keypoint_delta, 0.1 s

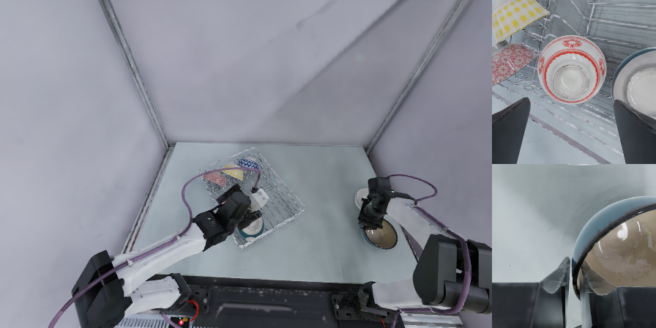R 457 767 330, 24 94 23, 86 -10 -49, 7. L -40 672 371, 26 58 78, 62 51 -59, 83. Camera 830, -1 76 65, 100 1 0

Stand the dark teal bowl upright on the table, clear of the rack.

R502508491515501484501501490 L498501500499502497500502498
